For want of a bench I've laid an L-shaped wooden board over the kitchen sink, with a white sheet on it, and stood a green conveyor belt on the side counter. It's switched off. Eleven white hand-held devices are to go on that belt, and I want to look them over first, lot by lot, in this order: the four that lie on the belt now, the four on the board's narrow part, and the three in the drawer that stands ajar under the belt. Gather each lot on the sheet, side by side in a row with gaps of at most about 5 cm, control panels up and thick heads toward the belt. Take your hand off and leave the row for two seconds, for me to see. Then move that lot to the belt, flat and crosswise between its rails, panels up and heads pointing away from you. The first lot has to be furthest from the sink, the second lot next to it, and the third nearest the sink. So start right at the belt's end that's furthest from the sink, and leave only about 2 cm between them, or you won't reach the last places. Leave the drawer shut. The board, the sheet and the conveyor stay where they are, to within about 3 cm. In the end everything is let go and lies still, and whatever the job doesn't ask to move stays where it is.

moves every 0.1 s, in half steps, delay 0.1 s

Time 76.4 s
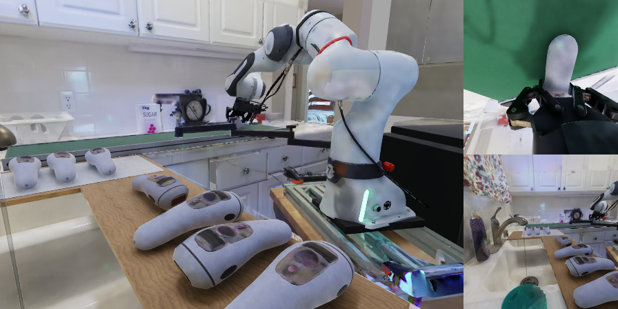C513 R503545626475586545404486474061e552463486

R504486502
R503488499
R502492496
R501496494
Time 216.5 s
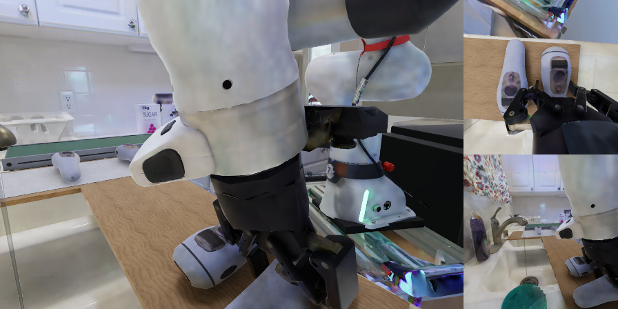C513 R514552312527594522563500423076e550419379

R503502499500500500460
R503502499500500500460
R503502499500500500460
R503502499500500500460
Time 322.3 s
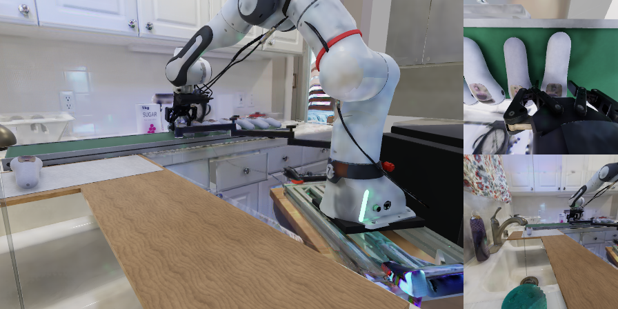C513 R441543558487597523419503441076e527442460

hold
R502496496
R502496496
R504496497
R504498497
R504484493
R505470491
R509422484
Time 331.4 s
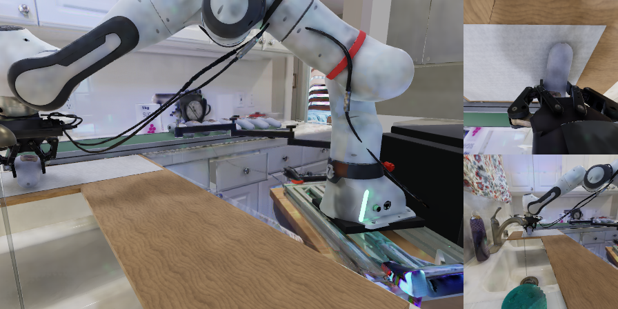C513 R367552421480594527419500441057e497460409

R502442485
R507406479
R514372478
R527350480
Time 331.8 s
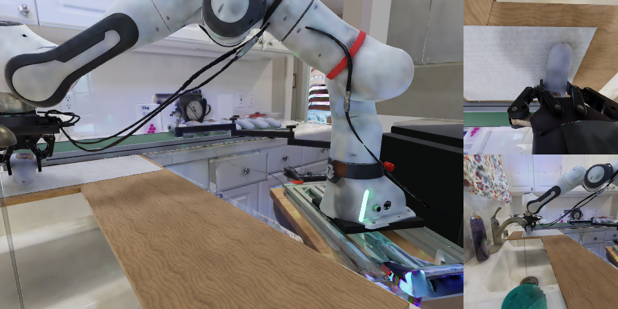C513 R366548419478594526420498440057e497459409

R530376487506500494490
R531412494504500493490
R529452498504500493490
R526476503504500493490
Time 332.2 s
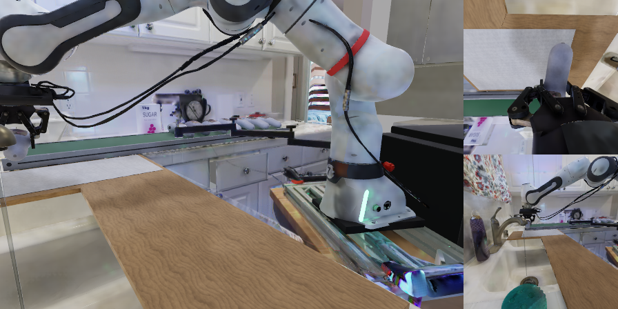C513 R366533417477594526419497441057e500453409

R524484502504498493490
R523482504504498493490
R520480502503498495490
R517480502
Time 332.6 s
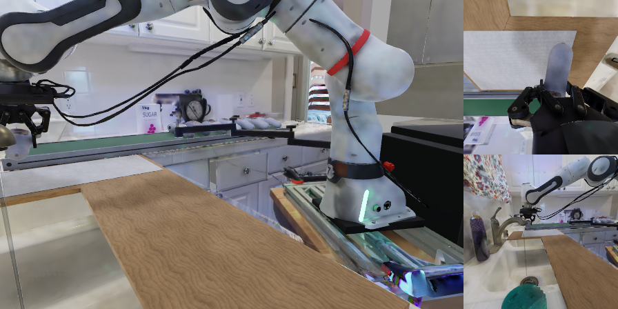C513 R368533417479594527419499441057e501452408

R512482502
R508490502
R504498502
R500504500
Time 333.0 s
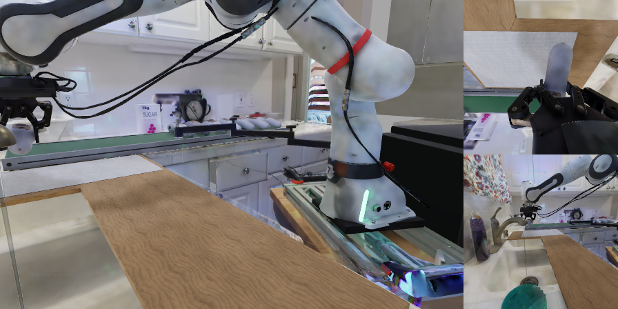C513 R370530417480594527420500440057e502450408

R498506499
R496506498
R494502499
R494500499
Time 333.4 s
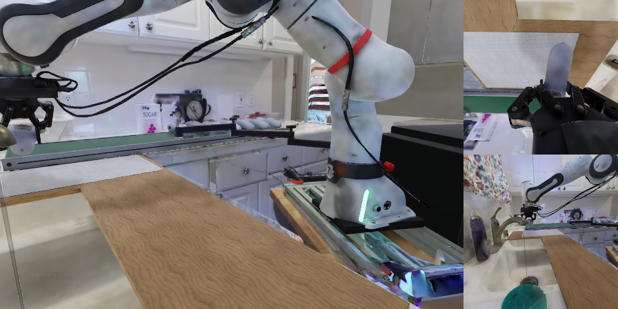C513 R370531417481594527420501440057e502450408

R494500499
R494500499
R494500499
R494500499
R495498518e497504505
R498494570e502496526
R510488647498500499490e509484555
R531480734e520470589
R531482700e521470578
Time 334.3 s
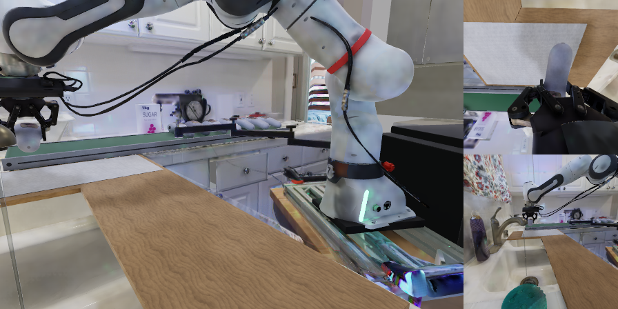C513 R370530432481594528420501440057e502449413

R560476743496500498490e536458593
R594470773e553446602
R581478697e545454575
R613472738e563446585
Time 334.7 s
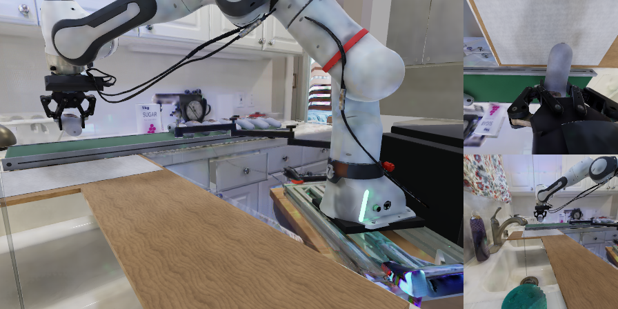C513 R379526473482594528419502441057e507445427

R646470757e575442587
R619476686e564452563
R648474707e575448567
R665472703500498500490e581448561
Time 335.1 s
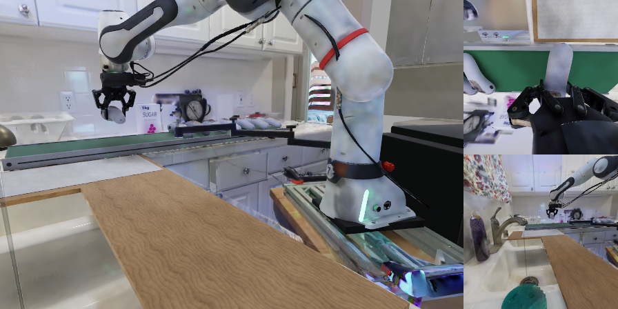C513 R395523506482595527419502442057e514440439

R677472696502498501490e585450554
R669474671e581454544
R628480612e562462528
R569488545e539472508
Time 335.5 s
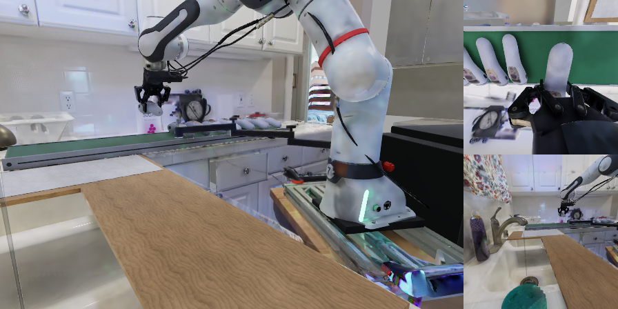C513 R423519542483594529418503443057e524435448

R521496495
R494500474
R489502474
R493500480
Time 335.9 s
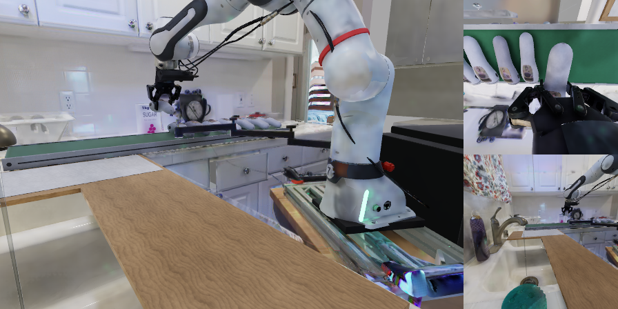C513 R426518543483594528419503442057e527433449

R498498487
R500496491
R501496494
hold
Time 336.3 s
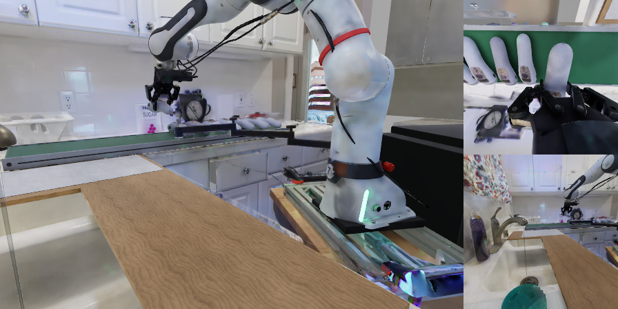C513 R425518541482594528419502441057e527432448

hold
hold
R500502504
R500502504
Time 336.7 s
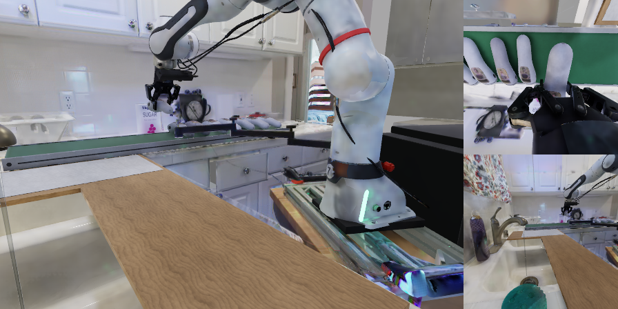C513 R426518541482594528419502441057e528432448

hold
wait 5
R497532505
R496562507
R495576509
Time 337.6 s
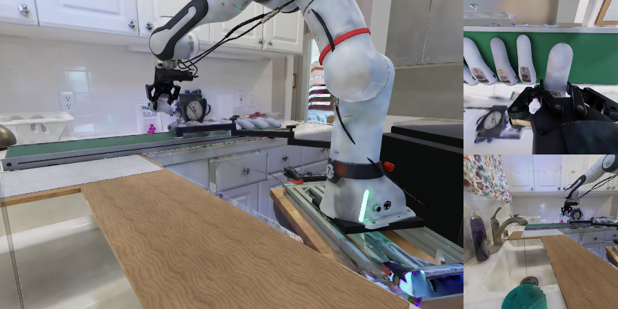C513 R426519541481594528419501441057e528432448

R493590512
R492586514
R491574516
R491560516
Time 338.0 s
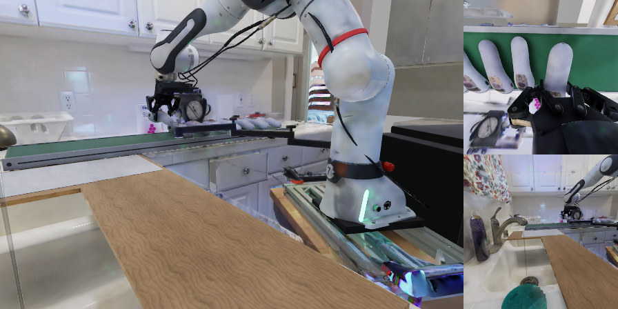C513 R425531541481594527420501440057e526435451

R492540514
R492532514
R492526514
R492524514
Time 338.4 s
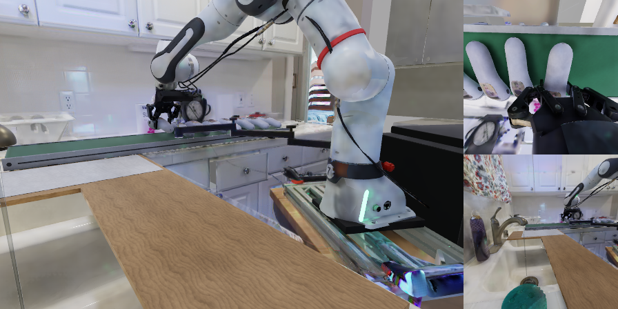C513 R425537542481594527420501440057e524438452

R491524516
R491524516
R490522518
R490522518
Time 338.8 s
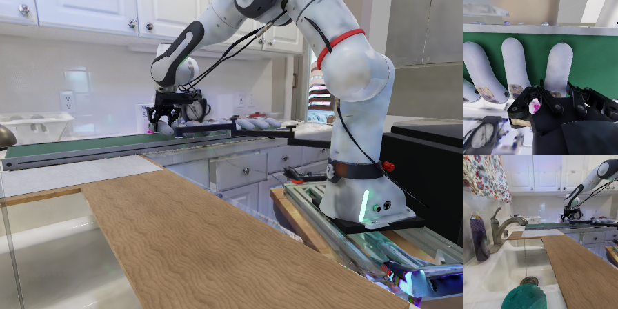C513 R425541542481595527420501440057e523440453

R490518518
R490514518
R491510516
R493506517
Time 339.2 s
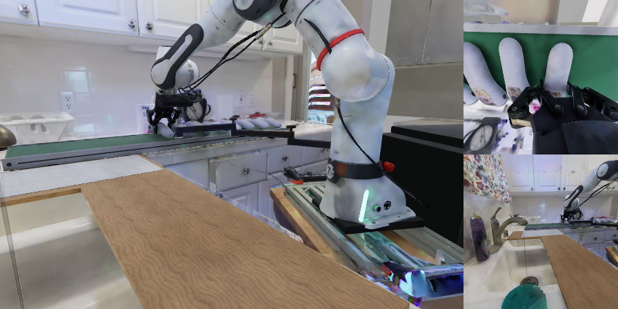C513 R424542542481595526420501440057e522441453

R494504515
R494504515504504500519
R492504514504504500519
R493504512504504497519
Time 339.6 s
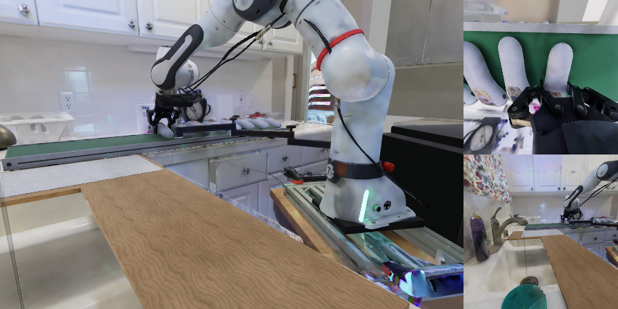C513 R424542543481594527420500440060e522441454

R498508508502502496512
R501510503
R502512496
R503508495
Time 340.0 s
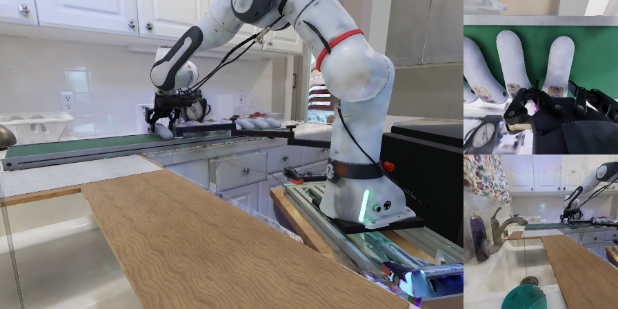C513 R423543545481594529419501441076e521442454

R503502495
R505498496
R505496498
R505496498
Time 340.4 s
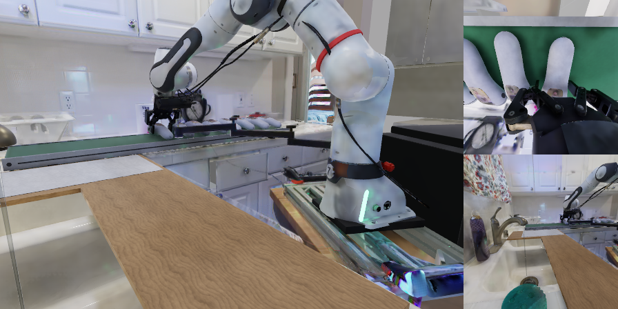C513 R423543544482594529419502441076e521443454

R504498497
R504498497
R502498496
R502498496
R502498496
R502498496
R502498496
R502498496
R502498496
R502498496
R502498496
R502498496
R502500496
R502500496
R504488493
R505474491
R522432485499502502492
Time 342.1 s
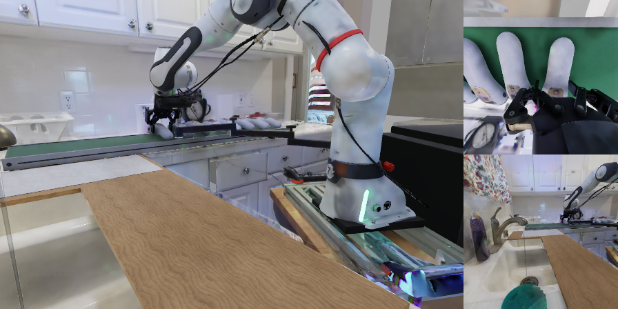C513 R423542544482594529419502442076e521442454

R538394480498504504492
R565396481497510510495
R586414486494518515500
R598442488490524518500
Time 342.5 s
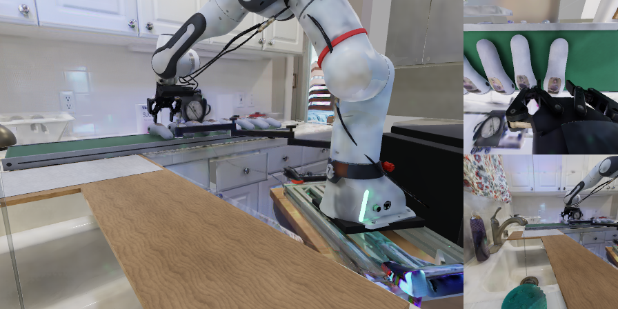C513 R427530543481594529418501443068e526435450

R602472492489526519500
R600490496490526522500
R594500499491526525500
R593502501491526525500
